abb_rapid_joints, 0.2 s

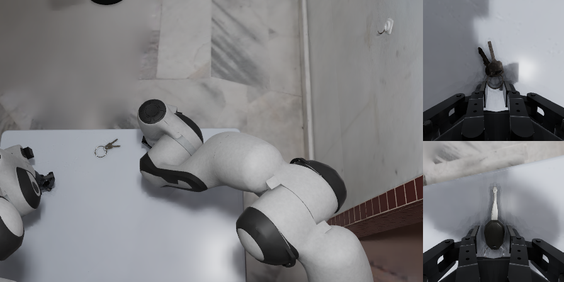R joints 29 45 15 -98 -17 141 17, 493 149 21, 0 0 -100, -17 -99 0, 35. L joints 31 17 1 -151 -1 167 -36, 357 525 24, 0 0 -100, 42 -91 0, 22. Camera 126 -5 1239, 31 1 -95, 3 -100 0
T_ROB_R: MoveAbsJ [28.7,44.8,14.7,-98.2,-16.8,140.9,17.1], vmax, fine, tool0;
T_ROB_R: g_MoveTo 35.1;
T_ROB_L: MoveAbsJ [31.1,16.6,1.0,-150.7,-1.5,167.3,-36.5], vmax, fine, tool0;
T_ROB_L: g_MoveTo 22.3;

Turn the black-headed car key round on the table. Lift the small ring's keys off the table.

T_ROB_R: MoveAbsJ [27.6,43.5,15.0,-99.9,-17.0,141.3,11.9], vmax, fine, tool0;
T_ROB_R: g_MoveTo 0.0;
T_ROB_L: MoveAbsJ [31.0,11.8,1.2,-151.6,-1.0,163.2,-36.8], vmax, fine, tool0;
T_ROB_L: g_MoveTo 0.2;
